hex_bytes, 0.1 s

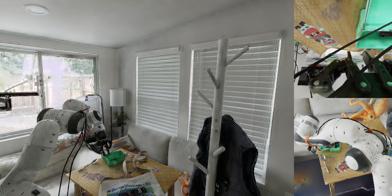R -281 540 1064, 42 71 -56, 79 2 61, 32. Camera 635, 0 12 99, 100 -2 0

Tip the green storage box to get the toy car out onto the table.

82D8008437FE7E0801A2C
